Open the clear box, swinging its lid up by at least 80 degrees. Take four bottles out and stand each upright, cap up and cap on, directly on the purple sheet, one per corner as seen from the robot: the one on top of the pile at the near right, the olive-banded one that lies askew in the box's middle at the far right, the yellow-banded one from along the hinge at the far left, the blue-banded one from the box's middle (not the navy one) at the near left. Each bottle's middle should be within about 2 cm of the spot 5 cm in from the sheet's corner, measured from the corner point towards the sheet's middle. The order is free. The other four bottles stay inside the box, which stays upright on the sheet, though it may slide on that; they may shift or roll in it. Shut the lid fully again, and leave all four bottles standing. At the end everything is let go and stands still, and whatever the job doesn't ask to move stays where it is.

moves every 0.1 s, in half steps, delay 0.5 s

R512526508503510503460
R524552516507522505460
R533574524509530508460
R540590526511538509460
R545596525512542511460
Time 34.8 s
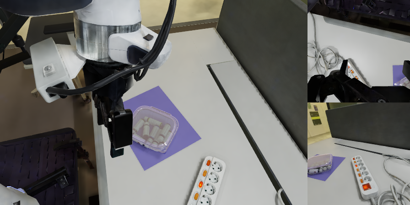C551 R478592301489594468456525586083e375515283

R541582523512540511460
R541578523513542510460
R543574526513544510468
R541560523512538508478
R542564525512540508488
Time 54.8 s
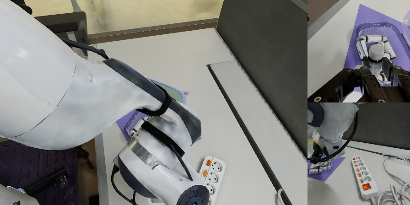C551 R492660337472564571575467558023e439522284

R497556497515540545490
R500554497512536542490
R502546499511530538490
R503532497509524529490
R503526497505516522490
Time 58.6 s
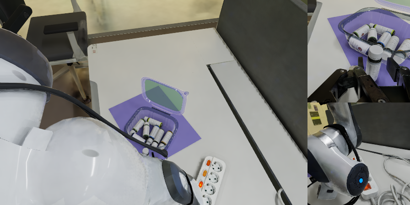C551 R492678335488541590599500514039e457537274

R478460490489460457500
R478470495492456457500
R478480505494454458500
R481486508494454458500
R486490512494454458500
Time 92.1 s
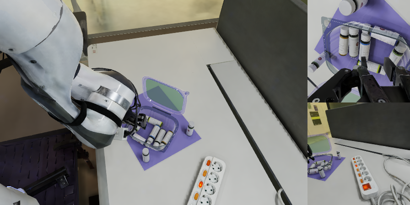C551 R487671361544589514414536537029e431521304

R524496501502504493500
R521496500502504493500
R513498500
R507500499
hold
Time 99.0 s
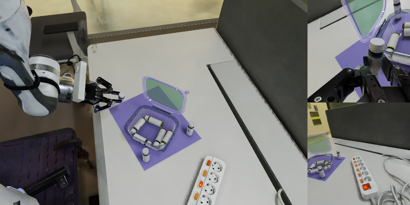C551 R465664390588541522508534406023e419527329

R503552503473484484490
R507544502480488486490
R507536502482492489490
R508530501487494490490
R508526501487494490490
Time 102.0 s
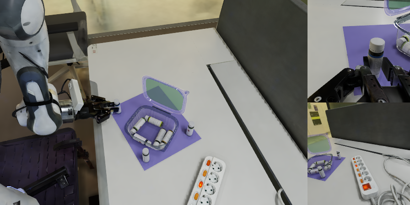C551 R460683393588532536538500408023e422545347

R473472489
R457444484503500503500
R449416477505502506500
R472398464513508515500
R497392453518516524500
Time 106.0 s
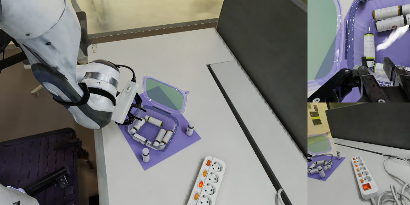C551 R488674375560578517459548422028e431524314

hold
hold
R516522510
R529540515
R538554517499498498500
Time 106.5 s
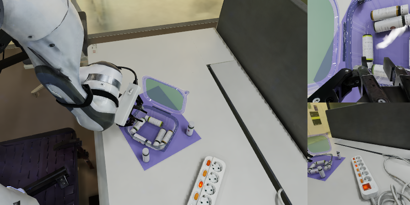C551 R489674374560578517459548423028e433525314

R534548513
R535546510
R533540508
R533534508
R529528507
R525524505499502496500
R524520503500502494500
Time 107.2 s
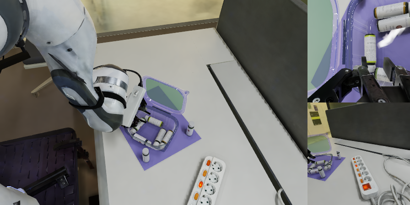C551 R493681376558579518459548422028e438529316

R522516505499502493500
R521516503499502493500
R521516503498502494500
R517512501
R516506500
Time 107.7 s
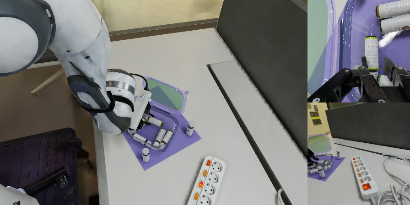C551 R496686377558580518459548422028e443534319

R513502500
R511500501
R510500499
R510500499
R510500499
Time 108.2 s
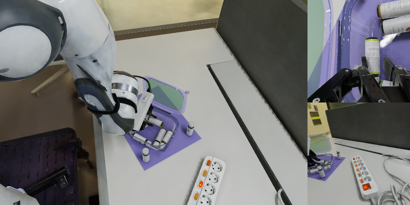C551 R498688378558579518459548422028e446536320

R506500500
hold
hold
hold
R497500503
R497500503
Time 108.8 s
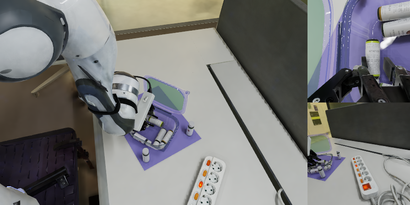C551 R500689378560578517459548423028e446536320

R497500503
R497500503
R497500503
R496500501
hold
hold
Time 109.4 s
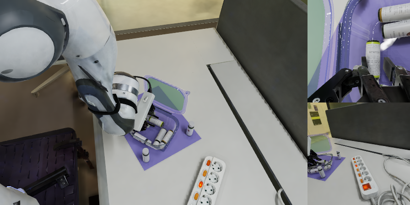C551 R500689378560578517460548422028e446536320

hold
hold
R499500498501502502471
R499500498501502502471
R499500496501502502474
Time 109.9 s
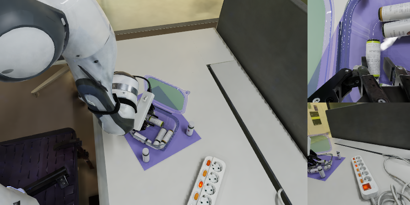C551 R500689378560578517460548422028e446536320

R499502493500502500477
R499478490500500500477
R500456487499500498477
R496418480500502500490
R492380472503504500490
R485364473516514500490
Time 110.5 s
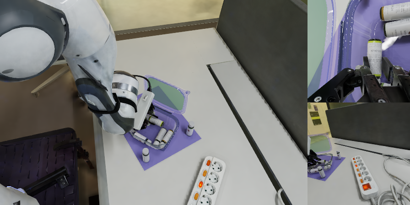C551 R500688379560578518460549422023e445535320

R480362470526524496490
R467378476533534498490
R453394485537540503490
R443410498539544506490
R440418506539546506490
R439426515538546507490
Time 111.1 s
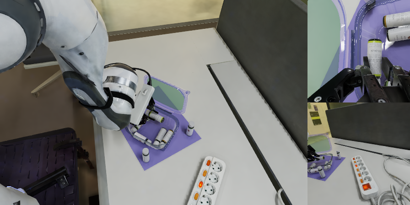C551 R500675378562577517456552427023e438529316

R439432520538546507490
R441438526536548506490
R442444531536548506490
R449452533535548504490
R454458536534548503490
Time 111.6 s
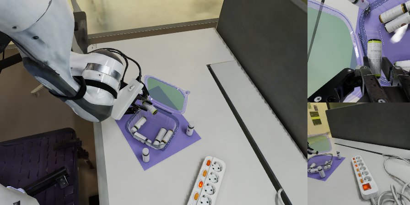C551 R492662379563576516437563454023e426520310

R461466538535550501490
R468470540535548501490
R479476547538548499490
R486478551540548500490
R495488556541548499490
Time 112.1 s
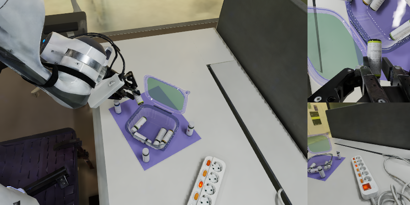C551 R481656387562578514423563488023e418518309

R501496560541546499490
R509506560541546496490
R516512562541546496490
R523514564540546495490
R530516566539544490490
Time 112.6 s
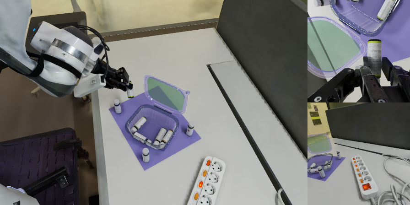C551 R475653394563576512423560524023e417518311

R538516567539544488490
R544516567538544483490
R550516565539544480490
R556514566536544477490
R560516562535544473490
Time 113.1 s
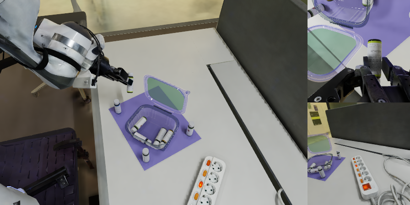C551 R476655401567573509437551558023e421522317

R566516559534542472490
R569520557532542470490
R569522554532542470490
R570528551534542469490
R567532551534542469490
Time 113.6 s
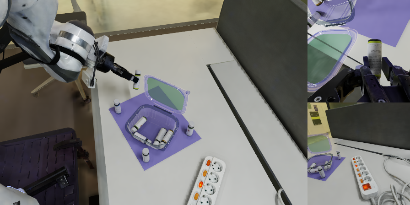C551 R483659409576565501462542583023e427530327

R563540546534542469490
R557548543535542470490
R549558537538540473490
R540562532536538477490
R532550525530530480490
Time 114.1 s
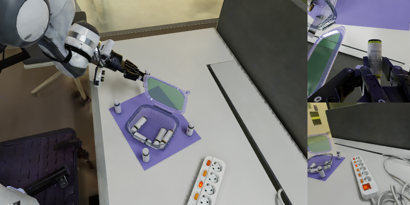C551 R492663414584553489494530595023e432542339

R524542522524524485490
R520530520518518487490
R516522518515514490490
R516516515512510490490
R514512514511508491490
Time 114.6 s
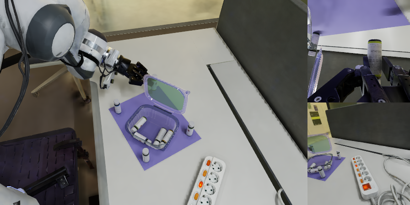C551 R499675417586546478519511597023e434557349

R513504512509506492490
R512502511508506491490
R512500511506504492490
R511504509506502492490
R511506509505502493490
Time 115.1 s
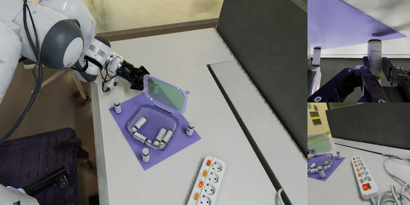C551 R500682418585545474527504596023e435565352

R511506509505502493490
R511506509506502495490
R511506509506502495490
R511506509506502495490
R511506509506502495490
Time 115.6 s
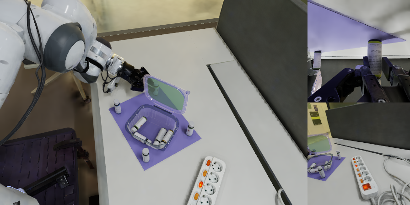C551 R500683418585545473528503596023e435568353

R509506508
R506506508
R502506506
R501506504
R500506503
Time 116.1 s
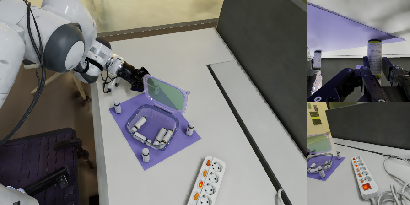C551 R501683419586543473529502596023e435568354

R500506503
R500506503
R498506501
R498506501
R498506501
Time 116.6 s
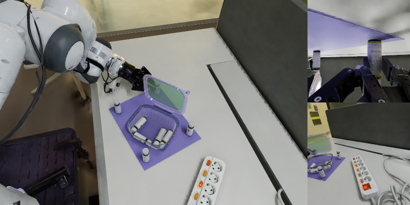C551 R501683419587542473530500595023e434570355

R498506501
R498506501
R498506501
R498506501500498503514
R498506501500498503514
R498506501500498503513
R503496497500500500507
R493466504
R481444511
R461412512501500502500
R444384511504500505500
R440354494511500517500
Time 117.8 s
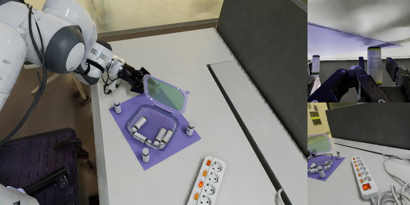C551 R500687419586544474529500596036e434570355

R443336473518500527500
R461368460512498524500
R475362437516498528500
R478364422519496531500
R479354410524496537500
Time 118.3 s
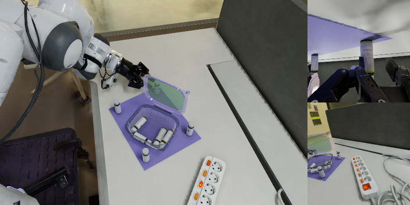C551 R496678425584548476530495595036e434563352

R483380418514496525500
R483372409515496524500
R482380405518496527500
R486374399523496533500
R503372390526496533508
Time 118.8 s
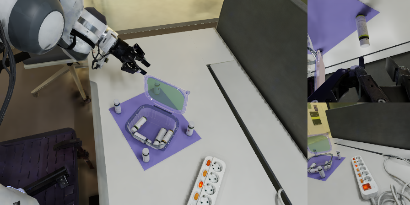C551 R492657423572568485534484593036e432542337

R514376383527496532508
R521398380529496531506
R525418381529494531500
R533442388527494529500
R540460395525494529500
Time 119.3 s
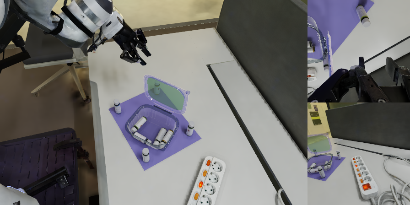C551 R493635414554584500540475588038e425524317

R526478420517494520500
R528494431515492521500
R532506439516492525500
R526508447515490524500
R535518449515490527500
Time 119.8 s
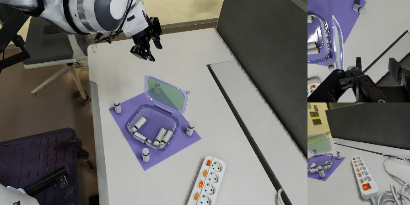C551 R504619398533592521547465581044e413515303

R539524456516488534500
R534524472514488532500
R543530477517486535500
R543534482520486536500
R540536485520486536500
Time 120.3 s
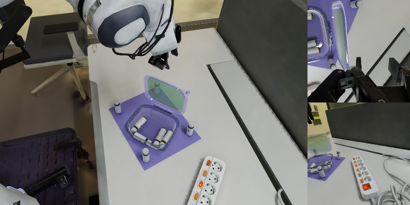C551 R514618386522592534553460575044e414514300

R525526495515486527500
R514522498514486522500
R503518503512486521500
R497514503512488521500
R496512501513488518500
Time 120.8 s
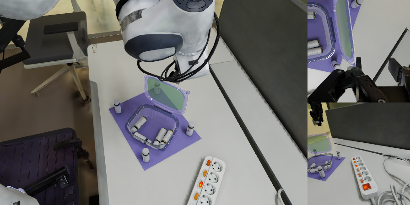C551 R526623378505590544559462571044e424517299

R493508501511488517500
R488506502510488515500
R487504503510488515500
R485502504509488513500
R485502504509488513500
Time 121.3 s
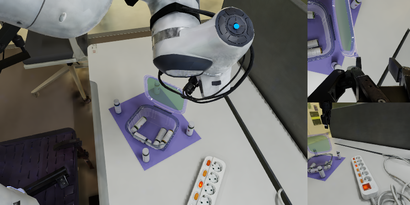C551 R532628375497587549562463569044e435521299

R484500506509488511500
R481498508508488509500
R477494509508488509500
R473492512506488508500
R472490510506488508500
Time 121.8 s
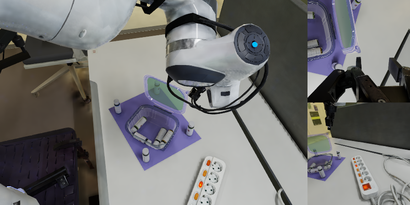C551 R535631373492585552564464568044e439523299

R472490510505490506500
R472490510504490507500
R475490508504492507500
R481492506503494503500
R488496502
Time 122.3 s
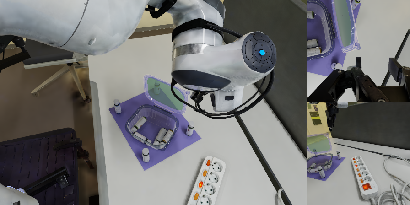C551 R536632372491584553564464568044e441525298

R493498498
R495498497
R496498498
R496498498
R496498498
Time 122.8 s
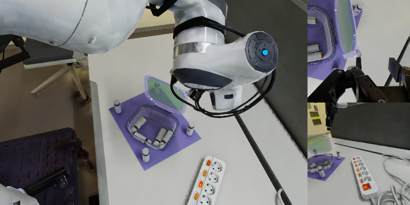C551 R533631374486583555562464570044e441525298

R496498498
R496498498
R496500498
R496502498
R496502498
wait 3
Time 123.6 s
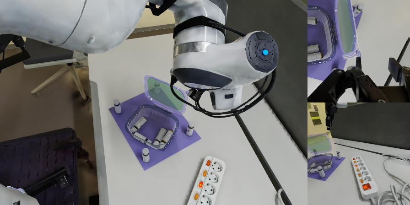C551 R533630374486583555562464570044e441524298

hold
hold
R500514503498502501500
R495526507498504501500
R489542512
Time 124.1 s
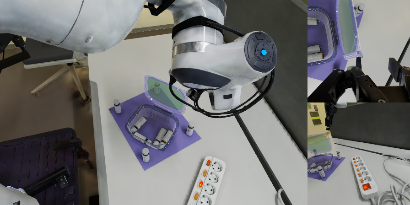C551 R532631373486583555562464570044e441524298

R487556516
R489560518
R490560519
R492548506503498495476
R492536496506496495476
R485526473512490492478
R478518453518486490488
R470518436521482488500
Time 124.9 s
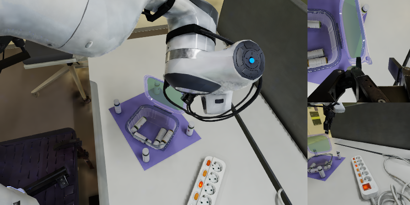C551 R528638374485583554564466569044e441524298

R460518429522480486500
R453520429525478486500
R450522435527476485500
R451530439527474482500
R454536442527474482500
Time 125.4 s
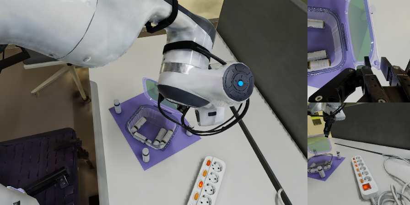C551 R524643370485579560559458569019e441524297

R459544448526474481500
R463550453526474478500
R471560459525474476500
R475570464523472475500
R480578470525472474500
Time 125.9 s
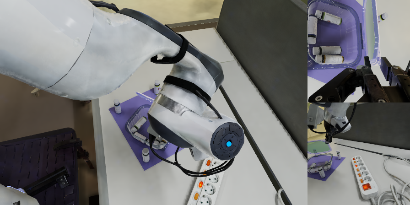C551 R516649356484570570545442568019e441523291

R485584473526472472500
R492578481525474474500
R497572484522478476500
R506556492519484482500
R514542498515486484500
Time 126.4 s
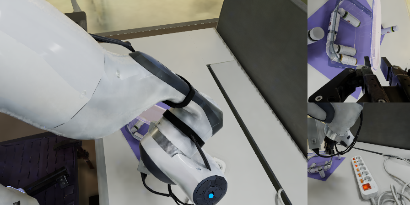C551 R509659346482563576524428565019e445526286

R519526504511490491500
R521514506509494495500
R523510493506496498500
R526510481
R527512467
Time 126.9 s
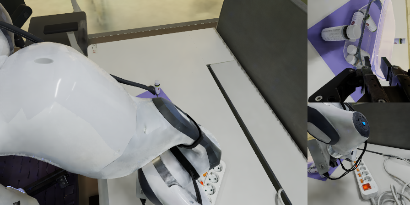C551 R504671342481557580506420559019e452532281

R526514457
R523514447
R523514441503494500500
R524500435503494500500
R524486435503494500500
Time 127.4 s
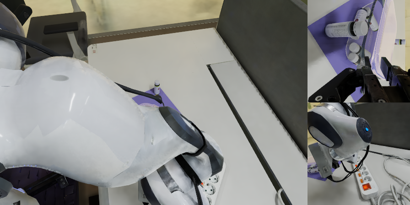C551 R506671341482556581504418557019e454533280

R522458439503492500500
R520434443500492500500
R517400452498494501540
R512374461496494501540
R507360471494494502540
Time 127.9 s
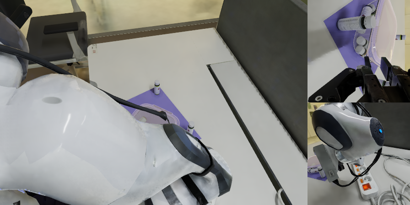C551 R509670331483555582504417556019e454533277

R501356476493496504540
R492400481492496506540
R486446483492498506533
R484484485492498506524
R486504486495496507515
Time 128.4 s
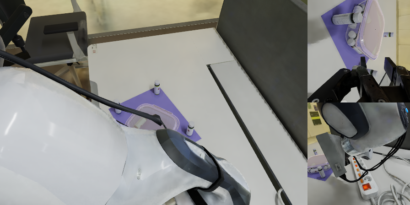C551 R513654324483552583501416553040e447528275

R490508488495496507506
R492508488495496507500
R498504491497498505500
R502502496
R504500499
